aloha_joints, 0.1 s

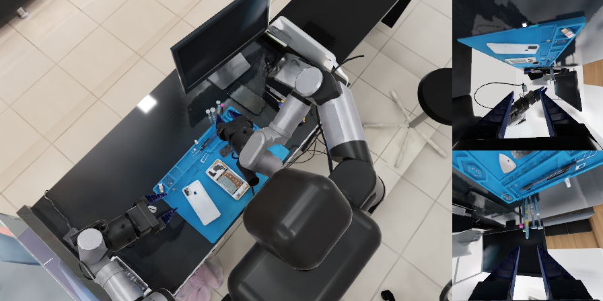R joints -78 -59 101 -127 -11 96 -136, 447 -252 175, 74 -31 -59, 43 90 7, 39. L joints -43 35 -16 -52 105 92 11, 383 92 139, -15 -87 -48, 98 -17 0, 58. Camera 109 118 1313, 21 -23 -95, -75 -66 0
[-0.751, 0.608, -0.287, -0.903, 1.825, 1.604, 0.188, 0.56, -1.359, -1.022, 1.756, -2.215, -0.195, 1.673, -2.373, 0.38]

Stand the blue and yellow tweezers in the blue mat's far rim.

done
